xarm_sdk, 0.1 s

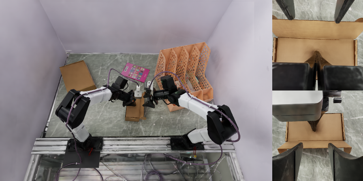R 240 -45 126, 9 87 -48, 100 -9 1, 56. L 239 13 69, -7 -79 -60, -100 7 3, 0. Camera -186 43 943, 52 -4 -85, -1 -100 4
right.set_servo_cartesian([239.7, -45.1, 126.3, 179.0, -61.5, 85.4])
right.set_gripper_position(521)
left.set_servo_cartesian([238.7, 13.1, 69.4, 177.4, -52.7, -91.9])
left.set_gripper_position(0)

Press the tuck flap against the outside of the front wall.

right.set_servo_cartesian([236.2, -53.4, 92.6, 180.9, -60.9, 84.0])
right.set_gripper_position(524)
left.set_servo_cartesian([238.8, 13.0, 69.4, 177.5, -52.7, -91.9])
